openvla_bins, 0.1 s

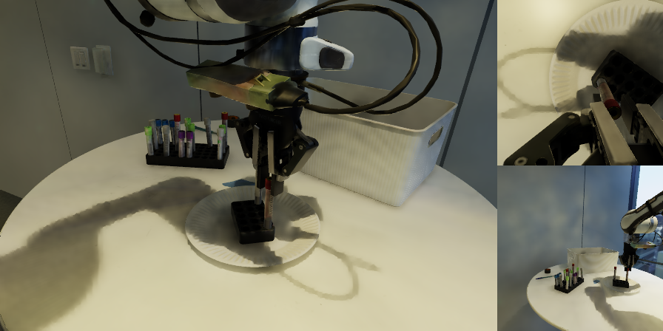R 32 26 501, -3 90 44, -70 -33 63, 24. Camera 346, 3 -90 -44

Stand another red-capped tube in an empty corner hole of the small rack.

128 127 127 127 127 128 87
